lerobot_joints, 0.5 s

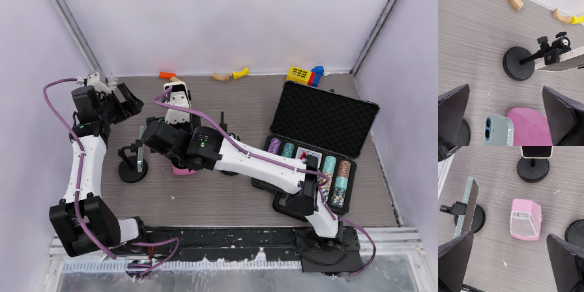R joints 74 121 133 -56 46 45, 244 165 302, 83 29 -49, 23 -96 -17, 86. L joints 13 74 62 -17 18 -17, 389 332 250, 88 -12 -47, 9 -91 40, 86. Camera -175 18 965, 50 2 -87, -1 -100 -3
{"right_j1.pos": 73.7, "right_j2.pos": 121.2, "right_j3.pos": 133.2, "right_j4.pos": -55.9, "right_j5.pos": 46.2, "right_j6.pos": 45.4, "right_grip.pos": 99, "left_j1.pos": 12.9, "left_j2.pos": 73.7, "left_j3.pos": 62.0, "left_j4.pos": -17.3, "left_j5.pos": 18.2, "left_j6.pos": -16.8, "left_grip.pos": 99}

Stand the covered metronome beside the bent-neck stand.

{"done": true}
